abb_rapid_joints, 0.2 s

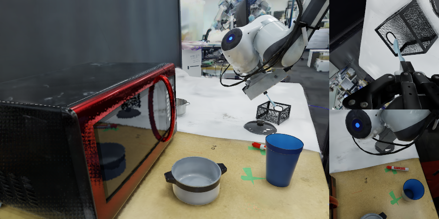R joints -23 44 8 -106 -78 123 89, 555 -322 145, -11 -77 -63, 69 40 -60, 3. Camera 316 577 394, 61 -71 -35, -77 -64 -4
MoveAbsJ [-22.7,44.0,7.7,-105.6,-77.7,123.2,89.5], vmax, fine, tool0;
g_MoveTo 3.2;

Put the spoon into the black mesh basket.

MoveAbsJ [-23.7,46.6,7.8,-103.0,-76.7,125.6,91.2], vmax, fine, tool0;
g_MoveTo 0.0;
